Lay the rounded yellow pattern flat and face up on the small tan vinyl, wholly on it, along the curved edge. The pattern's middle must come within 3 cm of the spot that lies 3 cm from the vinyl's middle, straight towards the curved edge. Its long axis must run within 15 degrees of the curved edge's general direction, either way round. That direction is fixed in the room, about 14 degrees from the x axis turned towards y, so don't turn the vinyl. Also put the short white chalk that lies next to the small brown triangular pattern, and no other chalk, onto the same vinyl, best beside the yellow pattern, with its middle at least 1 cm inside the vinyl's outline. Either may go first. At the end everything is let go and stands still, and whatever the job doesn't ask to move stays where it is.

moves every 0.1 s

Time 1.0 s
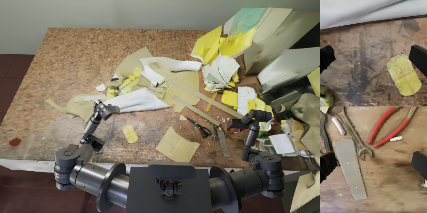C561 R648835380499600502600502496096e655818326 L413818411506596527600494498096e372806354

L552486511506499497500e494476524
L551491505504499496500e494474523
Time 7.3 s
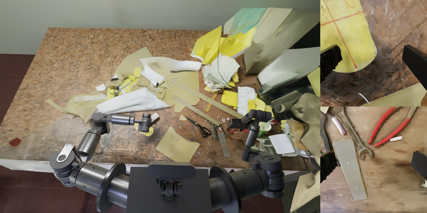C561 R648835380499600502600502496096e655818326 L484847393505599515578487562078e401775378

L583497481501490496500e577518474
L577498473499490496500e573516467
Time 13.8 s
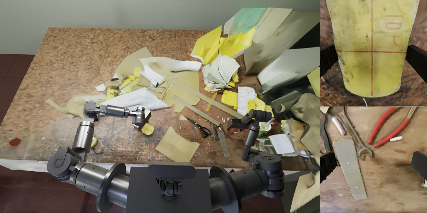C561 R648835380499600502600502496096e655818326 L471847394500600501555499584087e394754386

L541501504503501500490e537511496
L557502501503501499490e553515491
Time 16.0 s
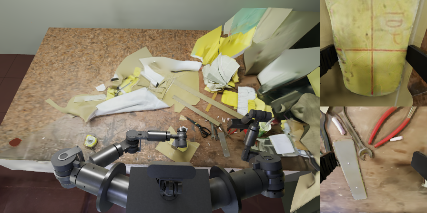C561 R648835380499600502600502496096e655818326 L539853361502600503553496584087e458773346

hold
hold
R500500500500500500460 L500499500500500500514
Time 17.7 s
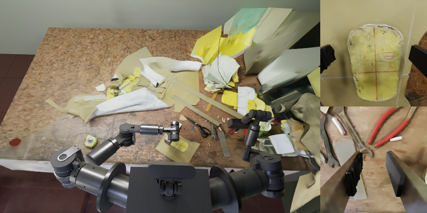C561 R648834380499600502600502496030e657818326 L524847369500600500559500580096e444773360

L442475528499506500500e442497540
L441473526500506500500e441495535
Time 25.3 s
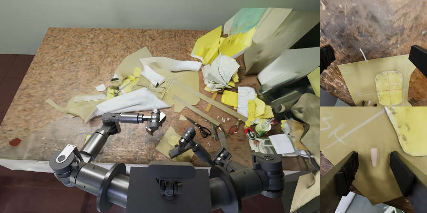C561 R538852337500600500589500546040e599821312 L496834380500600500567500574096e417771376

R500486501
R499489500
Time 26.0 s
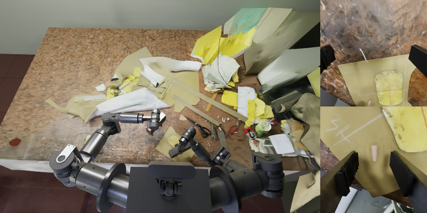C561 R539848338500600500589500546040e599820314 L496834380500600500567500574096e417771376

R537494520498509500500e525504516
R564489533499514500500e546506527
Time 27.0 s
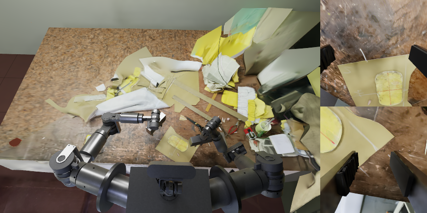C561 R575840352500600500598500521040e624821326 L496834380500600500567500574096e417771376

hold
hold
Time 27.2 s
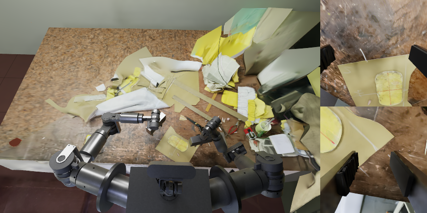C561 R575840352500600500598500521040e624821326 L496834380500600500567500574096e417771376

hold
hold
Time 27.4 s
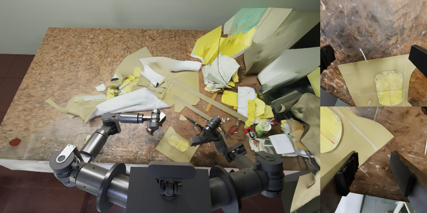C561 R575840352500600500598500522040e624821326 L496834380500600500567500574096e417771376

hold
hold
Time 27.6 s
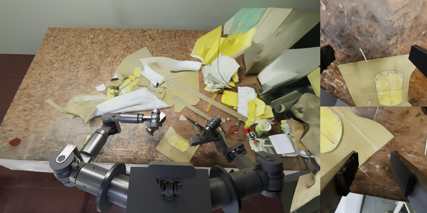C561 R575840352500600500598500522040e624821326 L496834380500600500567500574096e417771376

hold
hold
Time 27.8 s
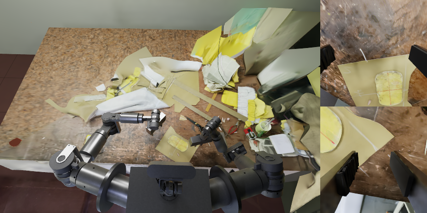C561 R575840352500600500598500522040e624821326 L496834380500600500567500574096e417771376

done
